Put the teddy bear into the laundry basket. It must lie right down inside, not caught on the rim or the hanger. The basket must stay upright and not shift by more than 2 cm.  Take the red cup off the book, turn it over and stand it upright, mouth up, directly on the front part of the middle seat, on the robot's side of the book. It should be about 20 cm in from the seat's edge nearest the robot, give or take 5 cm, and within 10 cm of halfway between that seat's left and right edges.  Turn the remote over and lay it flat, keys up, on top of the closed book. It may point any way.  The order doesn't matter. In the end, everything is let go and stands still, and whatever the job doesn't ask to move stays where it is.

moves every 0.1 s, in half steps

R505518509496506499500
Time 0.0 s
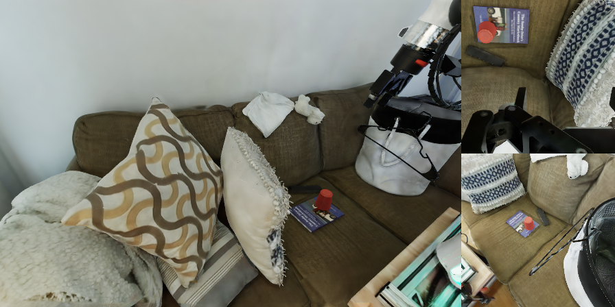C535 R607565404477597509418486444088e682480297

R510534518491510499500
R522576539478524499500
R531612559468536498500
R539646577459546497500
R542666591454552495500
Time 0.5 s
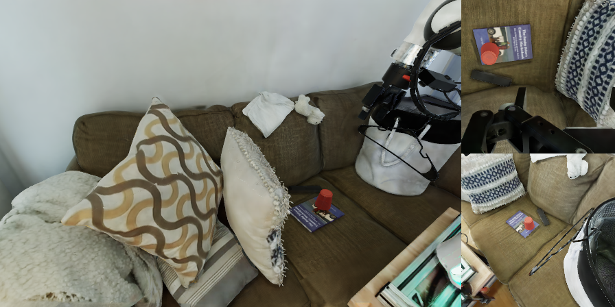C535 R611577408478598500412480457088e677476305

R541672600449554494500
R539674607449554494500
R538674612449554492500
R539676613449554492500
R538678612449554492500
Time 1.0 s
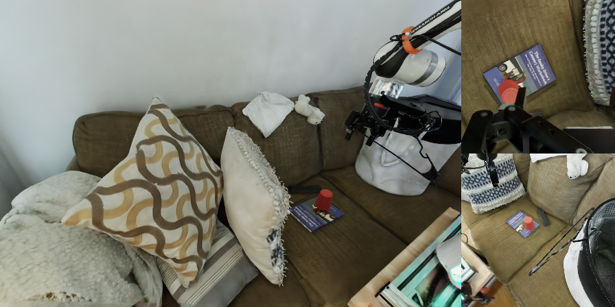C535 R620608422477595478403476496088e657474343

R539678607447552495500
R539678607447552495500
R539676607447554495500
R537676608447554495500
R535676607446554497500
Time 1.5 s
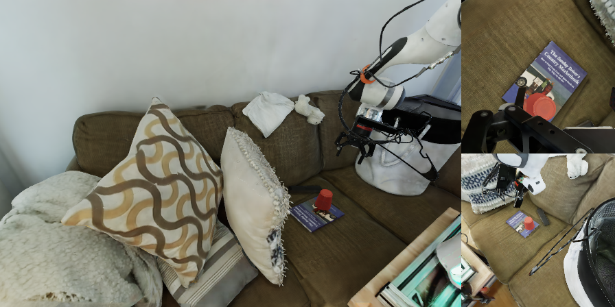C535 R630642439469585458409486538088e645499383

R531676602451550498500
R525678597453548499500
R514670578465536502500
R504662560473526503500
R493628541484516501500
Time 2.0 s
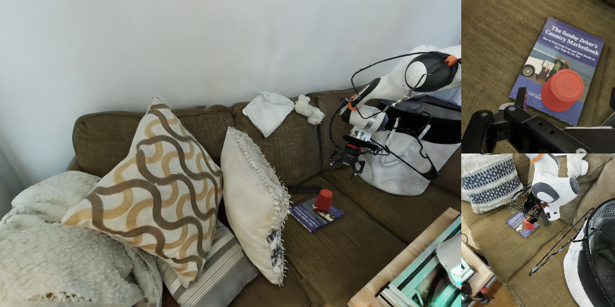C535 R637673451459575448420499561088e649533404

R487594530490510501500
R484550522494506502500
R486516520495504504500
R487496517495504504500
R492490513495506504500
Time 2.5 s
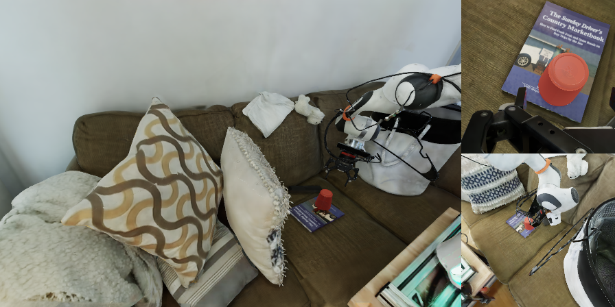C535 R636683453459574447421500561088e651546406

R495492510497506503500
R496494506497506503500
R497496503497504503500
R496500501
R496502501
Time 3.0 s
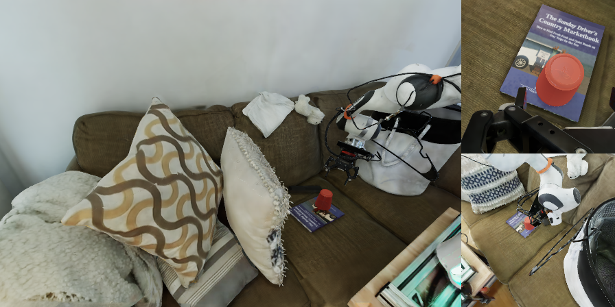C535 R635682454457573447422500563088e652547406

R496502501
hold
hold
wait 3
R496508495
R492520490
